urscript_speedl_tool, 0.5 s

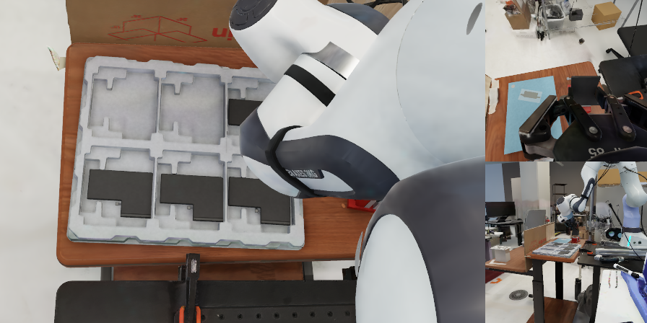R 330 720 338, 70 70 -12, -15 -1 -99, 43. Camera 851, 15 91 40, 99 -16 0

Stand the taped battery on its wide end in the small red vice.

speedl(in_tool([-0.008, 0.006, 0.000, 0.01, 0.31, -0.04]), a=5)
rq_move(245)
